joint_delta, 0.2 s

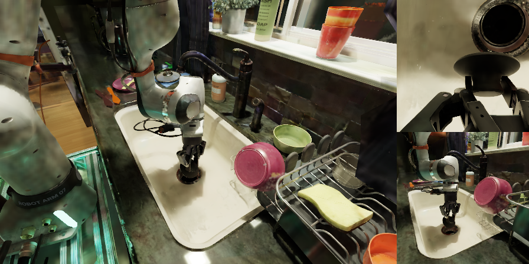R joints 13 28 -7 -144 -26 163 101, 394 33 -118, -12 -19 -98, 93 33 -17, 41. Camera 180 -415 452, 37 69 -62, 88 -48 0

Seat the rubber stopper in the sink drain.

R699617404596509448786461
